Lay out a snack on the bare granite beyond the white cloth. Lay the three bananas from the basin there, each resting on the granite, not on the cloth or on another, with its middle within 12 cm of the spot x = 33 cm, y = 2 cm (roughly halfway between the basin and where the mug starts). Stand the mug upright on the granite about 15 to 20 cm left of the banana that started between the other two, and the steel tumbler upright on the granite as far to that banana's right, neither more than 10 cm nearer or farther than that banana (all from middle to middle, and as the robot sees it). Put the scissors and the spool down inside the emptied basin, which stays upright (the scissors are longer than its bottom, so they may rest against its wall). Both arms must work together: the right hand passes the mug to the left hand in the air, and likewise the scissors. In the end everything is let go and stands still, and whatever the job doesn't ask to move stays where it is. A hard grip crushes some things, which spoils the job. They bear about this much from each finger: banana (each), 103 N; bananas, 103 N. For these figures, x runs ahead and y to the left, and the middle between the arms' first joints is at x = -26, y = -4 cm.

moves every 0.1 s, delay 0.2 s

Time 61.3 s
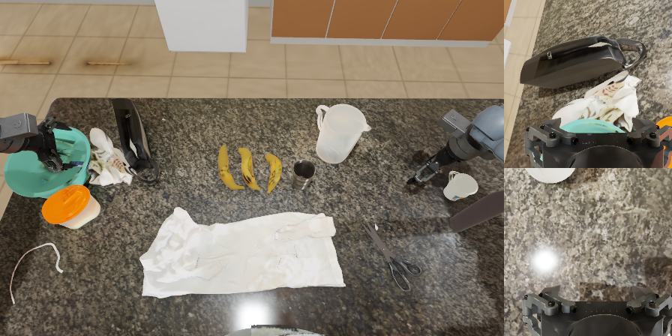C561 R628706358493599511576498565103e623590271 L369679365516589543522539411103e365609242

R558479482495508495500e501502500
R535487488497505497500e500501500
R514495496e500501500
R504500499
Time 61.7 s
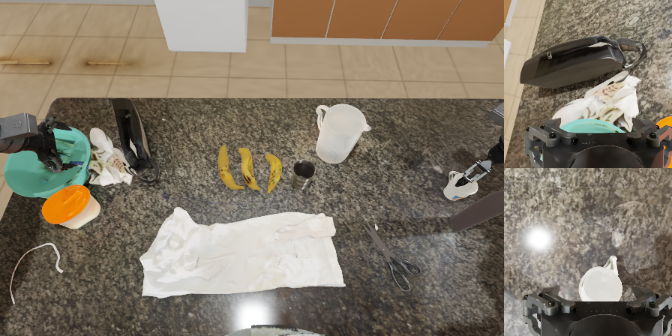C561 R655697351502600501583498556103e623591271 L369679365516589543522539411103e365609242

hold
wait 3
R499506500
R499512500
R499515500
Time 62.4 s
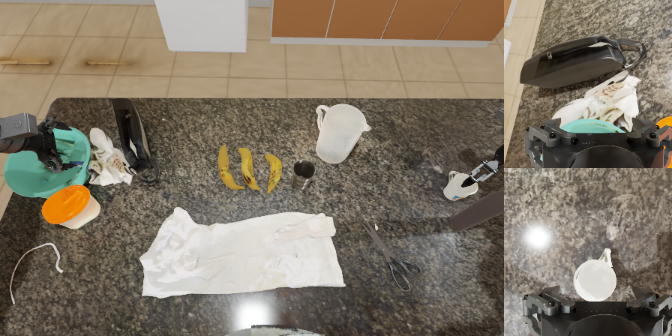C561 R658697350502600500584498555103e623592272 L369679365516589543522539411103e365609242

R500515500
R500514501
R500514501
R499514501e495503508
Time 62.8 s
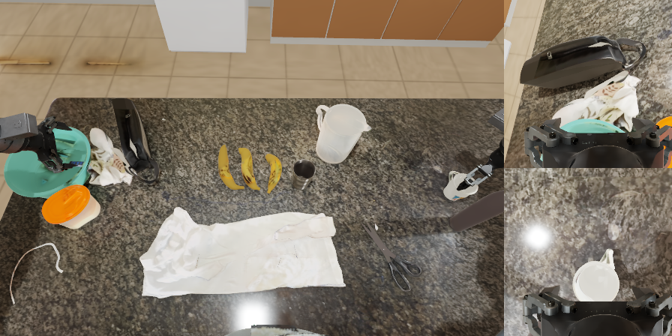C561 R657703350502600500584498555103e623594273 L369679365516589543522539411103e365609242

R500515501e494503508
R502509499500500499460
R502503499500500500460
R500500500500500500460
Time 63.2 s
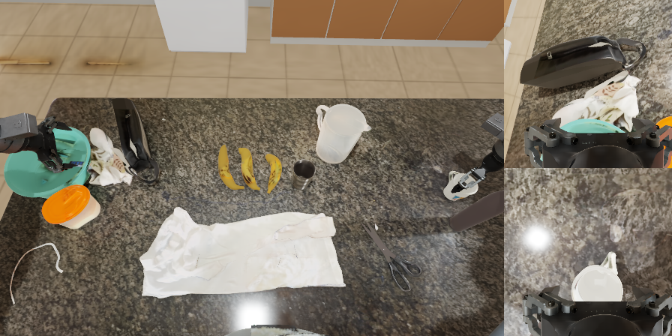C561 R657708350502600501584498555098e621596275 L369679365516589543522539411103e365609242

R500500500500501500478
R500500500500500500481
R499500500500500500481
R500500500500500500481
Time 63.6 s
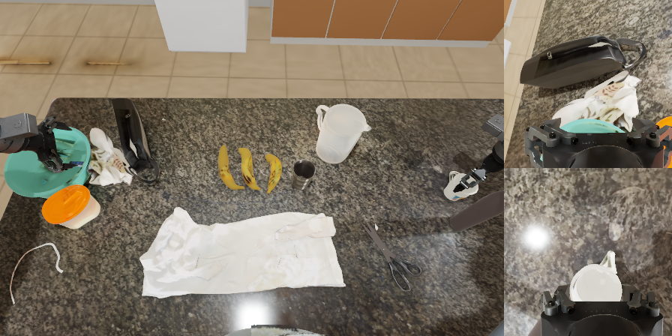C561 R657708350502600501584498555072e621596275 L369679365516589543522539411103e365609242

R500494500
R500488500
R500484500
R500484500
R500491500
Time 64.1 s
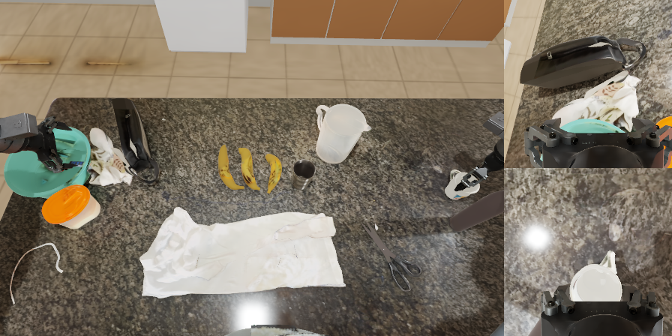C561 R657706350502600501584498555072e621595275 L369679365516589543522539411103e365609242

R501497500
hold
hold
R476491508500497504490e498494501
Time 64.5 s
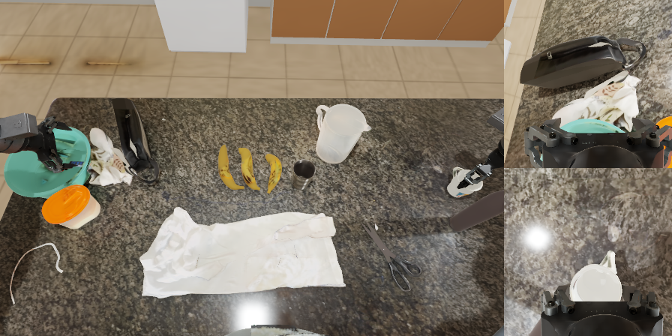C561 R657703350502600501584498555072e621592274 L369679365516589543522539411103e365609242

R417466527502488512490e491480502
R352430541503476519490e483463503
R392446528503481512490e487473503
R391438512503479510490e486470499
R384430491500476510490e486467494
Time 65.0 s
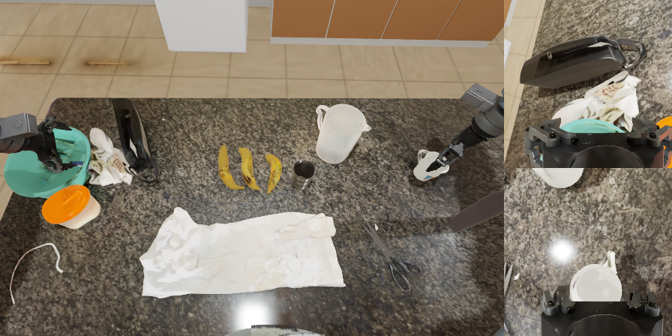C561 R621686360485599501571509570072e618585275 L369679365516589543522539411103e365609242

R411444498502481508490e487475498
R455470495501490503490e493487498
R487492493499497501490e499496498
R489492499
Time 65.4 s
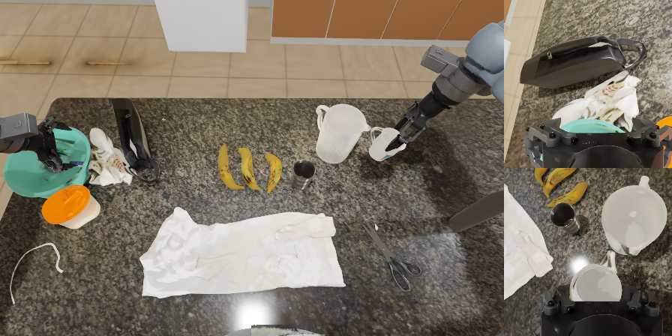C561 R585664360475597498549515586072e612574274 L369679365516589543522539411103e365609242

R499498500
hold
hold
R490501502500496498490e495499505
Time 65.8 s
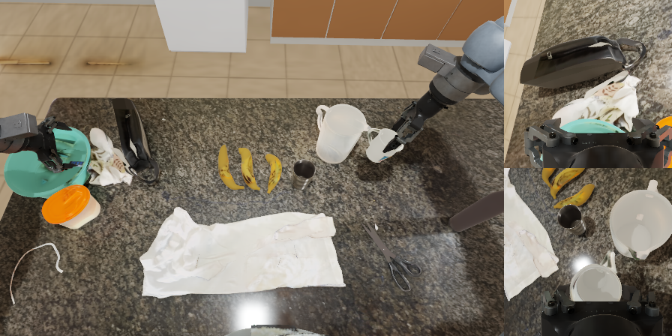C561 R582663359474596497547516587072e610573275 L369679365516589543522539411103e365609242

R463508506501486493490e481499519
R424518508502473488490e463501535
R389527503503462487490e447507546
R366534493505456488490e438514549
R357537479506454492490e434521545
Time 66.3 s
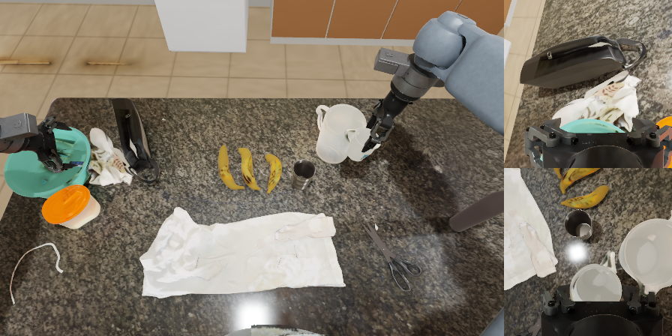C561 R563667362488599495525508597072e602574283 L369679365516589543522539411103e365609242

R361533466505457496490e437525538
R386525462504466499490e447525527
R427515471502479501490e467517515
R471506487501492501490e488507505
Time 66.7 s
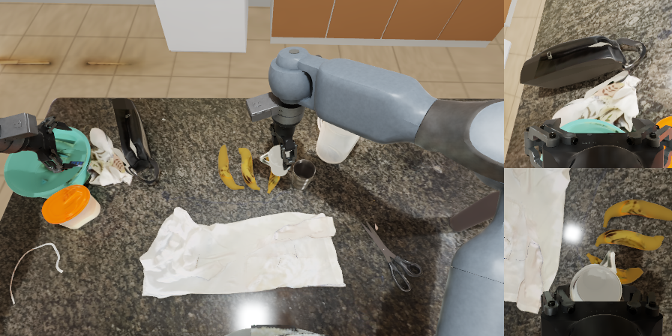C561 R508680353501600501465500594072e578581299 L369679365516589543522539411103e365609242

R495502499
hold
hold
hold
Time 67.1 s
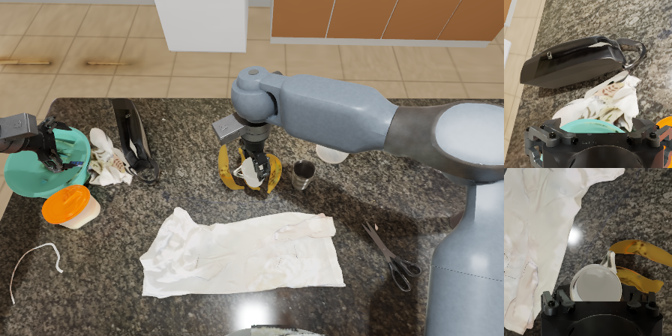C561 R495682348500600502453498588072e570585303 L369679365516589543522539411103e365609242

L506501501500501498500e501500502
L525506503500504495500e501500506
L551512505499507491500e503501510
L576518503498511487500e504503515
L595519500498513482500e505504518
L607518493497513479500e506506519
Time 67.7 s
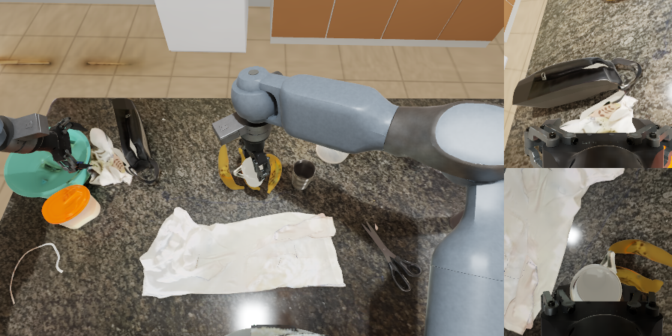C561 R495682348500600502453498588072e570585303 L384682366528587541520537409103e366609245

L614517485496512477500e506508520
L616512478495511474500e507510520
L611507472493509473500e508512520
L602502469491507474500e508514520
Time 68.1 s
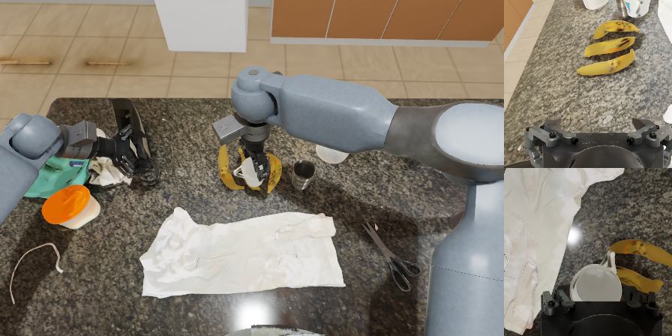C561 R495682348500600502453498588072e570585303 L435687362565570529515526405103e369612254

L590497469491505475500e508515518
L575493473491503478500e508514515
L558493476491502482500e506513512
L543493483494501486500e505510509
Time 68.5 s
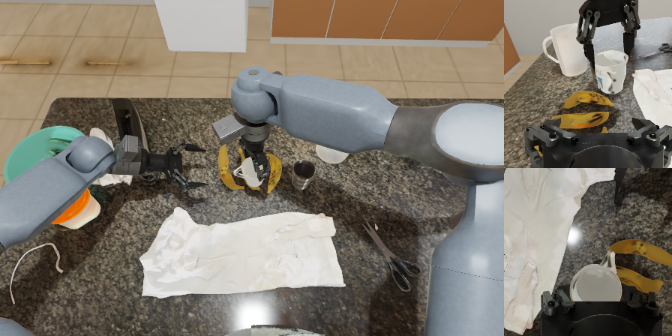C561 R495682348500600502453498588072e570585303 L469686352586547518515510402103e371617260

L525496490496500492500e503506505
L510499495498500497500e501502502
L502500499
hold
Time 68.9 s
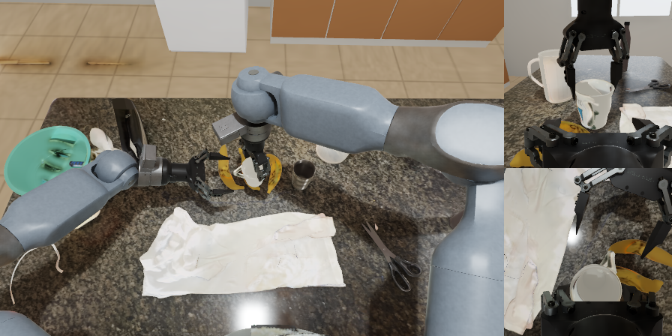C561 R495682348500600502453498588072e570585303 L484683346593533514515500401103e373620263

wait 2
L506502501
L511504502
L513505502
L512505503e507493512
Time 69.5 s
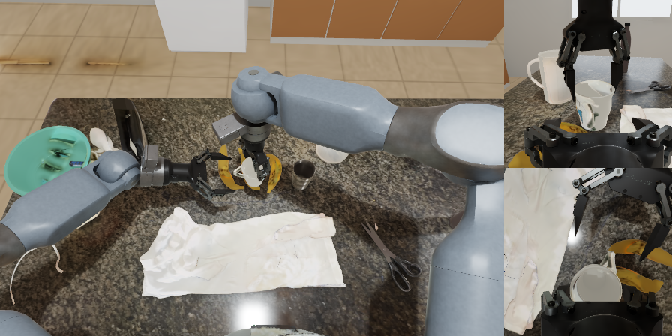C561 R495682348500600502453498588072e570585303 L486684346593533514515500401103e374620264

L512506503e508491514
L512505504
L512504503
L512504503
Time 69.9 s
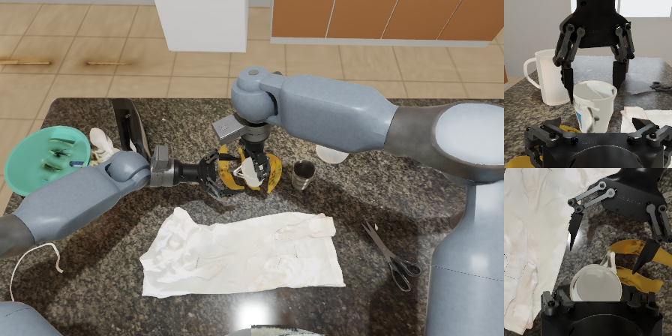C561 R495682348500600502453498588072e570585303 L491686347593533514515500401103e376619269

L512505502
L512505503e508495512
L511505503e508493511
L509504502
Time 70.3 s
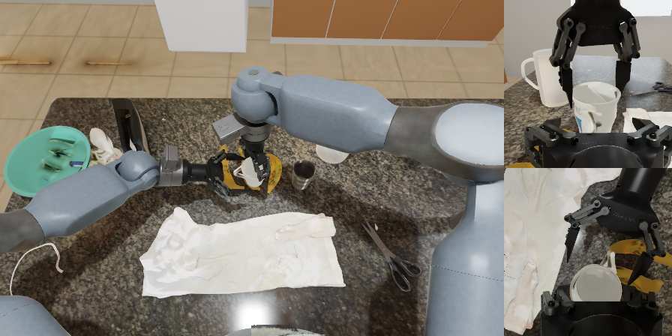C561 R495682348500600502453498588072e570585303 L496687348593533514515500401103e379619273

L507503502
L503501502
L503501501
L503502501
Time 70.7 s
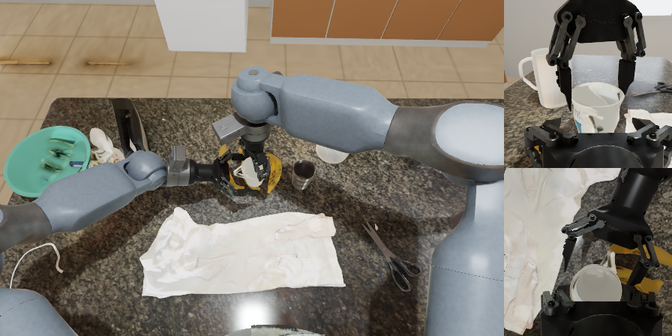C561 R495682348500600502453498588072e570585303 L500689349593533514515500401103e381618276

L505502501e505495506
L505502501e505494507
L504502502
L503501502
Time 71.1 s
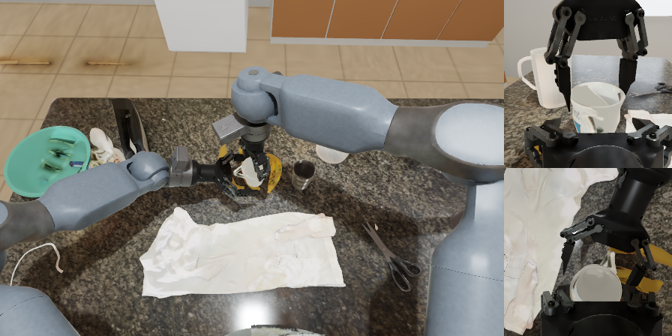C561 R495682348500600502453498588072e570585303 L502690349593533514515499401103e382618277

L501501501500500500460
L500500500500500500460
L500500501500500500460
L500500500500500500474
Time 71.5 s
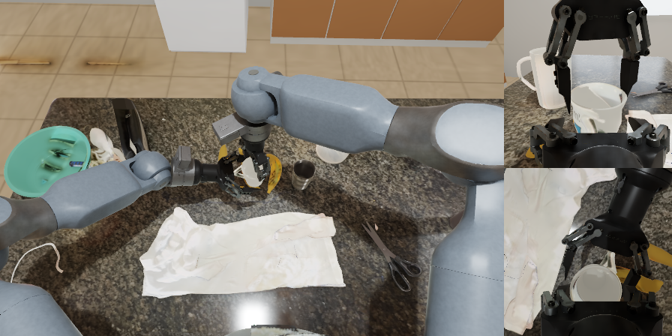C561 R495682348500600502453498588072e570585303 L502690349593533514515500401074e383617279

L500500500500500500484
L500500500500500500484
L500500500500500500484
hold
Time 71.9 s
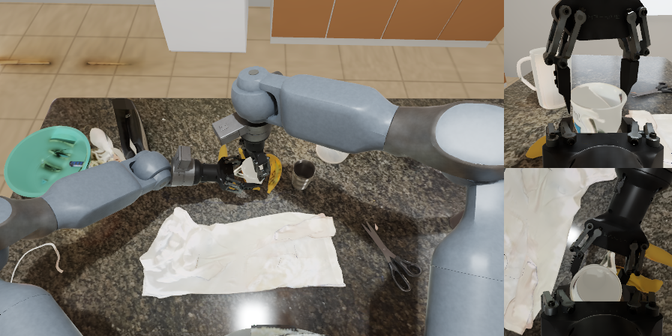C561 R495682348500600503453498588072e570585303 L502690349593533514515500401065e383617279

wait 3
R500500500500500500532
R500500500500500500532
R500500500500500500526
R500500500500500500509
hold
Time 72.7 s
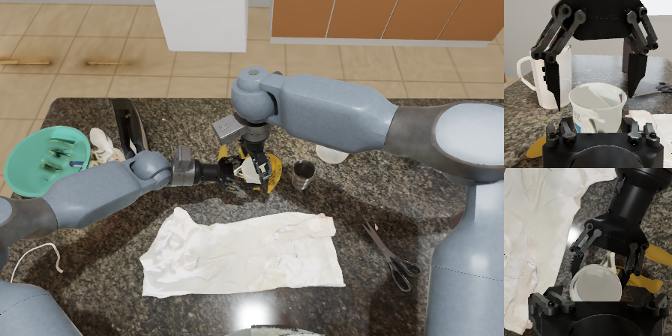C561 R495682348500600503453498588098e570585303 L502690349593533514515500401065e383617279

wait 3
R500494500
R500487500
R500483501
R500483501e496482494
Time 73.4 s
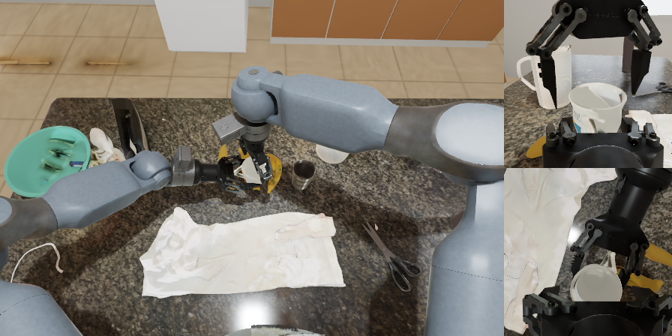C561 R495681348500600502453498588103e570584302 L502690349593533514515500401065e383617279

R500484501e494480493
R501484503
R501485502
R501485501
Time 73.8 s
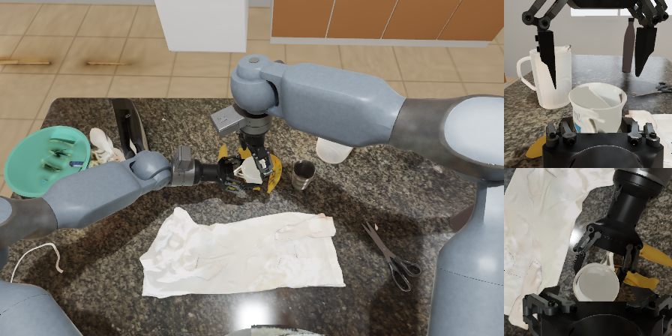C561 R495675347500600502453498588103e569578300 L502690349593533514515500401065e383617279

R500490501e496489495
R499495502e496492497
R501499502
hold
